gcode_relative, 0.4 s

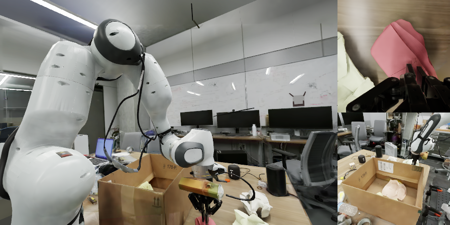R 426 -170 134, 0 0 -100, -12 99 0, 8. Camera -91 -386 538, 82 57 3, 57 -82 -6

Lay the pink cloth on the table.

G91 G1 X0.4 Y0.3 Z-13.2 A0.0 B0.0 C0.0 S0.2
